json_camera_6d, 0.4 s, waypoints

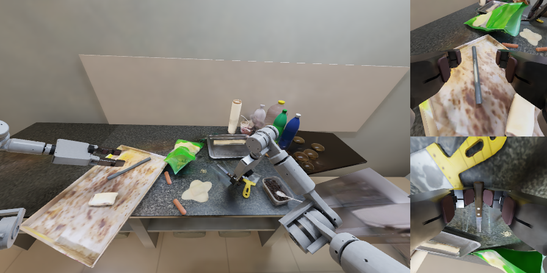R 201 287 891, -15 68 72, -83 31 -46, 21. L -514 129 849, 63 23 74, 57 51 -64, 100. Base. Camera 765, 4 -80 -60
{"right": {"position": [0.201, 0.287, 0.891], "rotation": [0.536, 0.666, -0.519, -0.832, 0.309, -0.462], "gripper": 0.021}, "left": {"position": [-0.514, 0.129, 0.849], "rotation": [0.529, -0.828, -0.186, 0.573, 0.510, -0.642], "gripper": 0.100}, "base": [0.000, 0.000, 0.000]}

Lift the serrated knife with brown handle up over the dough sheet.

{"right": {"position": [0.204, 0.272, 0.878], "rotation": [0.538, 0.663, -0.521, -0.831, 0.310, -0.462], "gripper": 0.020}, "left": {"position": [-0.461, 0.135, 0.831], "rotation": [0.608, -0.778, -0.158, 0.526, 0.544, -0.654], "gripper": 0.100}, "base": [0.000, 0.000, 0.002]}
